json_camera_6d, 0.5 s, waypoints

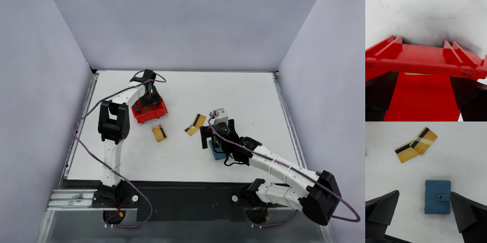R 142 65 910, -20 -32 93, 96 -23 13, 95. L -192 -75 1114, -17 21 96, 89 -38 25, 93. Camera 946, 0 -51 -86
{"right": {"position": [0.142, 0.065, 0.910], "rotation": [-0.173, -0.919, -0.355, 0.965, -0.230, 0.127], "gripper": 0.095}, "left": {"position": [-0.192, -0.075, 1.114], "rotation": [-0.419, -0.899, 0.126, 0.891, -0.381, 0.246], "gripper": 0.093}}

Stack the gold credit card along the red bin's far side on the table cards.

{"right": {"position": [0.142, 0.066, 0.910], "rotation": [-0.173, -0.919, -0.355, 0.965, -0.231, 0.127], "gripper": 0.095}, "left": {"position": [-0.191, -0.071, 1.121], "rotation": [-0.419, -0.899, 0.127, 0.893, -0.382, 0.237], "gripper": 0.094}}
